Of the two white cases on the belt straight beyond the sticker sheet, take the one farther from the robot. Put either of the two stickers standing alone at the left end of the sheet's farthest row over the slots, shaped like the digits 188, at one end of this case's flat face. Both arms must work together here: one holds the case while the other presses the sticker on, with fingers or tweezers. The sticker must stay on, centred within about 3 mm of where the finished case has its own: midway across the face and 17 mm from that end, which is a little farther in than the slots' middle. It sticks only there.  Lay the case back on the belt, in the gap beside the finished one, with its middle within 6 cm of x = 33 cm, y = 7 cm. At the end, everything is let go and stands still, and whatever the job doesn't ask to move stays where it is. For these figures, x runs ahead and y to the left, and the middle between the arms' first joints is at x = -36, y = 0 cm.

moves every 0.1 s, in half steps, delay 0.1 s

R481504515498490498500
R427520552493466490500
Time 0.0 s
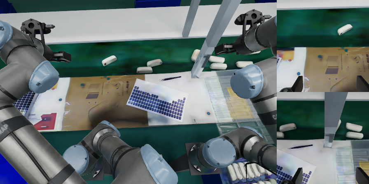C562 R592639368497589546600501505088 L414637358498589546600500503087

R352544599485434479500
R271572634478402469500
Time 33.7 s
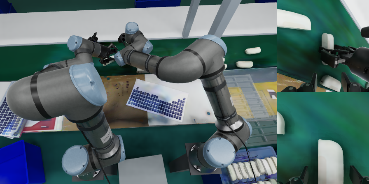C562 R482737443491599512579500561085 L462702421551576540560435547058

R500444502 L500450498500500500529
R500442502 L500450498500500500517
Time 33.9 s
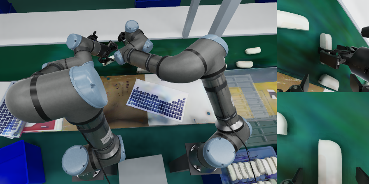C562 R482734443491599512579500561087 L462699421551576540560435547070

R500444502 L500452498500500500517
R498456500 L500462500
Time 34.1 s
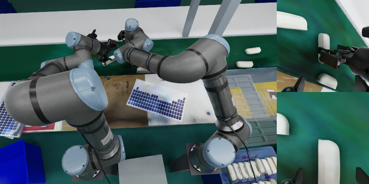C562 R482731443491599512579500561088 L462697421551576540560435547087

R498468500 L500474500
R498480500 L500484500
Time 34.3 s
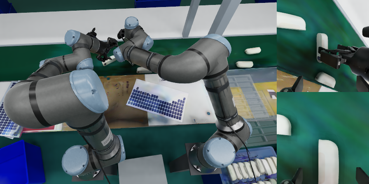C562 R482729443491599512579500561088 L462695421551576540560435547087

R500486500 L500490500
R500490502 L500494500
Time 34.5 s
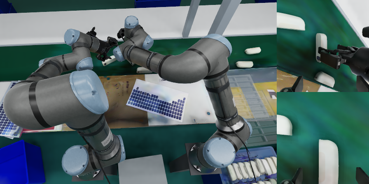C562 R482728443491599512579500561088 L462694421551576540560435547087

R500492502 L500496500
R500494502
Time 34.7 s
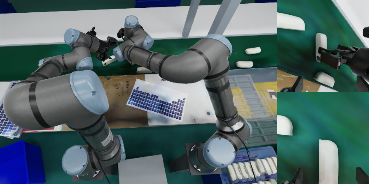C562 R482727443491599513579500561088 L462694421551576540560435547087

hold
hold
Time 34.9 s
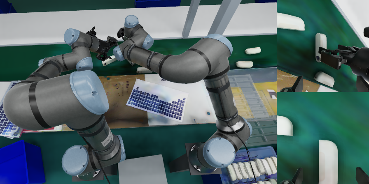C562 R482727443491599513579500561088 L462693421551576540560435547087

hold
hold
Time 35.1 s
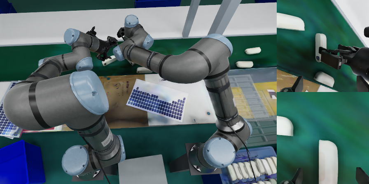C562 R482727443491599513579500561088 L462693421551576540560435547087

hold
hold
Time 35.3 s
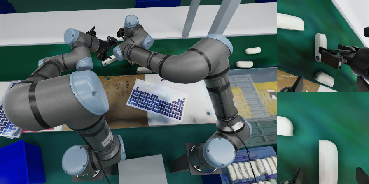C562 R482727443491599513579500561088 L462693421551576540560435547087

hold
hold
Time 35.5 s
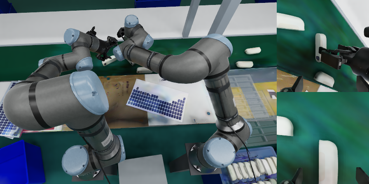C562 R482727443491599513579500561088 L462693421551576540560435547087

hold
hold
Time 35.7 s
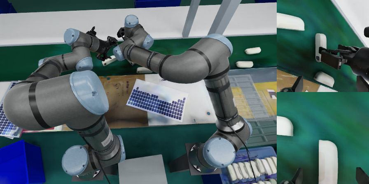C562 R482727443491599513579500561088 L462693421551576540560435547087

hold
hold
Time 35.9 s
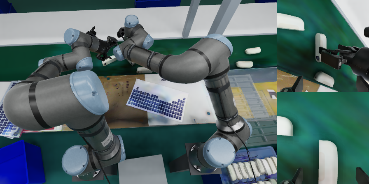C562 R482727443491599513579500561088 L462693421551576540560435547087

hold
hold
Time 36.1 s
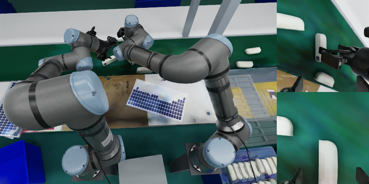C562 R482727443491599513579500561088 L462693421551576540560435547087

done
